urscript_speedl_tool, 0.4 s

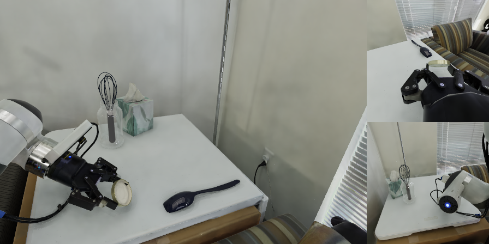R -133 426 433, 90 43 -12, -15 5 -99, 65. Camera 477, 3 44 90, 100 -6 0

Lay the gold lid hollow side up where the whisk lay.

speedl(in_tool([-0.028, 0.003, 0.016, -0.02, 0.03, -0.06]), a=5)
rq_move(183)
